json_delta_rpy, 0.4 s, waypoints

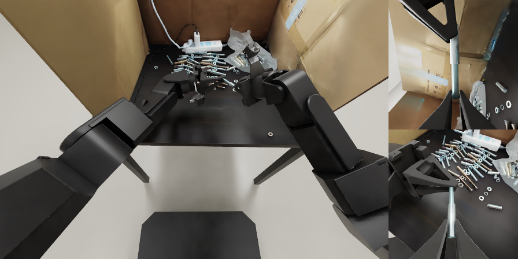R 587 -111 170, 65 37 -67, 52 -86 2, 10. L 654 -69 142, 12 -99 11, -19 -13 -97, 9. Base. Camera 220 25 555, 50 0 -87, -1 -100 0

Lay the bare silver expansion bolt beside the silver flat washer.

{"right": {"position": {"x": -8.0, "y": -3.3, "z": 1.0}, "rotation": {"roll": -0.1, "pitch": 0.2, "yaw": -0.2}, "grip": 0.00}, "left": {"position": {"x": -0.9, "y": 2.1, "z": -0.6}, "rotation": {"roll": 0.1, "pitch": 0.0, "yaw": -0.4}, "grip": 0.00}}
